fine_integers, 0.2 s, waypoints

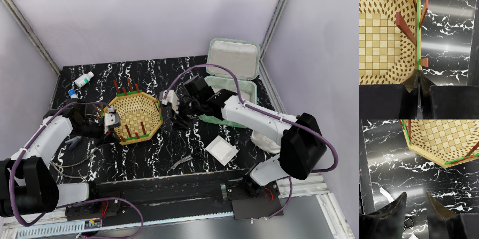R 230 -21 163, 10 77 -64, 99 -16 -3, 29. L 213 200 115, 9 -76 -64, -99 -14 2, 2. Camera -179 -18 848, 53 -3 -85, -9 -100 -1
23001,-2077,16327,-18471,-15579,-8454,2943,21318,20029,11519,18337,-15761,8406,182

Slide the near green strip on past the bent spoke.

22715,-2112,16502,-17794,-15783,-8747,3010,21393,20020,10716,18486,-15815,8397,0
